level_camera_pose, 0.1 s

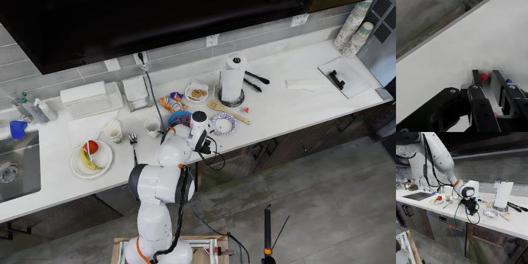R 6 1347 618, 0 100 1, -96 0 26, 18. Camera 1360, 0 88 47, 100 0 0
R502837405500600501404500526018

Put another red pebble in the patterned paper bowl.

R501837404500600500403500526016
